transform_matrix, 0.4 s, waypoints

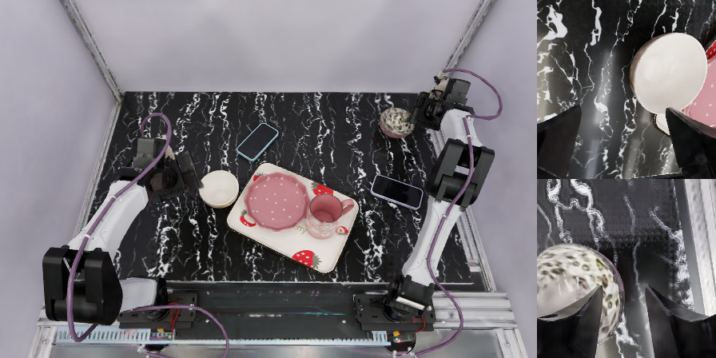R 588 -469 62, 71 3 -70, -17 -96 -20, 44. L 296 251 118, 54 -15 -83, 22 -93 30, 88. Camera -162 18 959, 50 0 -86, 1 -100 0
right matrix: 0.683 -0.167 0.711 0.588 -0.263 -0.965 0.026 -0.469 0.682 -0.205 -0.703 0.062; gripper: 0.044
left matrix: 0.816 0.216 0.536 0.296 0.342 -0.928 -0.147 0.251 0.466 0.304 -0.831 0.118; gripper: 0.088

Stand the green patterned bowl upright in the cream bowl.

right matrix: 0.687 -0.176 0.705 0.587 -0.270 -0.963 0.023 -0.467 0.675 -0.206 -0.708 0.053; gripper: 0.043
left matrix: 0.816 0.216 0.536 0.296 0.342 -0.928 -0.147 0.252 0.466 0.304 -0.831 0.118
